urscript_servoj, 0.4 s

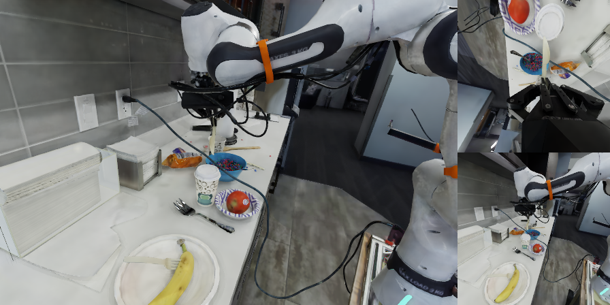R joints 22 13 -5 -94 -31 106 82, 644 73 271, 16 -49 -86, 84 52 -14, 8. Camera 194 641 484, 51 -76 -40, -80 -59 11
servoj([0.3811, 0.2272, -0.0828, -1.6322, -0.5434, 1.8471, 1.4266])
rq_move(232)

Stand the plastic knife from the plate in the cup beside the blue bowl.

servoj([0.3405, 0.2357, -0.1242, -1.6816, -0.6299, 1.9932, 1.4207])
rq_move(255)
